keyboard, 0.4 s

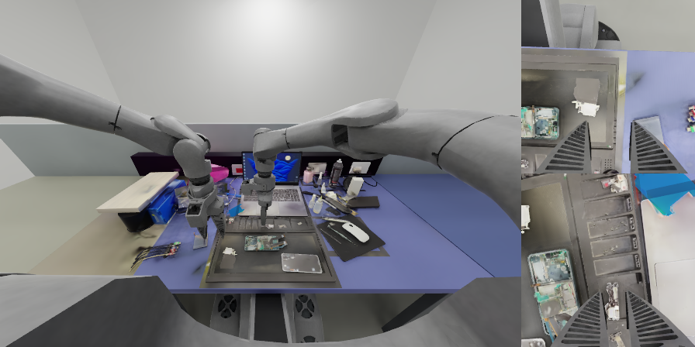R 15 535 480, 0 100 -7, 11 6 99, 30. L -174 472 354, 0 100 -1, -100 0 -4, 56. Base. Camera 573, 0 51 86, 100 0 0

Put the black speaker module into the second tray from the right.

R> a2 f3 s4
